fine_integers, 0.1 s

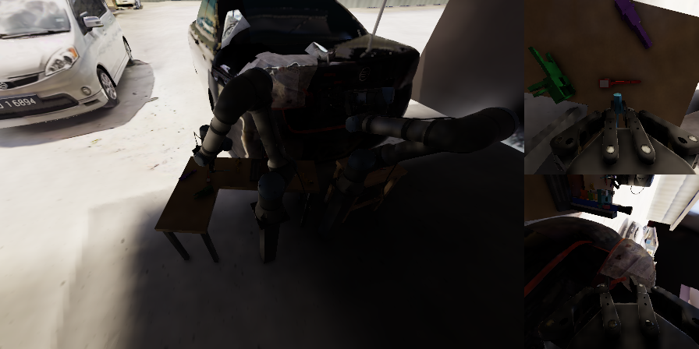R 362 -235 968, 79 52 -32, 6 45 89, 42. L 448 473 570, 2 7 -100, 98 -19 0, 16. Camera -509 482 1448, 66 -24 -71, -35 -94 0
36191,-23453,96831,6534,19888,11787,4172,44801,47320,57015,-23940,-19697,-873,1550

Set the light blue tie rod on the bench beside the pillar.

36188,-23453,96833,6524,19894,11787,4182,45454,46660,58094,-24416,-19089,-942,35
